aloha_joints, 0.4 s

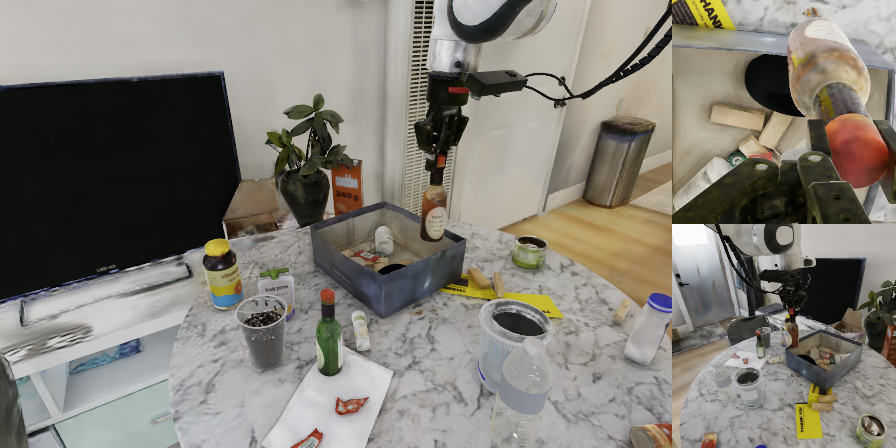R joints -16 16 15 -99 -3 120 2, 658 -27 349, 6 2 -100, 6 100 3, 25. Camera 267 612 584, 65 -61 -44, -69 -72 -2
[-0.278, 0.283, 0.253, -1.727, -0.046, 2.093, 0.040, 0.29]

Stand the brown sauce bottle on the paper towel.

[-0.219, 0.200, 0.287, -1.845, -0.077, 2.149, 0.116, 0.00]
